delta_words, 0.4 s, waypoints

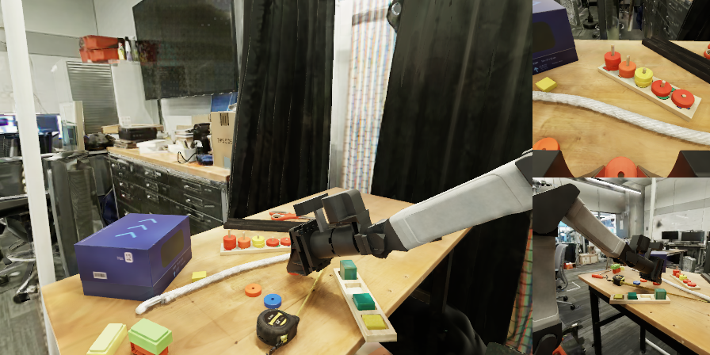R 60 360 609, -64 41 64, 71 0 71, 32. Camera 393, -1 23 97, 100 2 0

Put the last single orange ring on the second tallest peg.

R left 89 up 43 away 103 tipaway 3 cw 1 tipleft 3 close 13
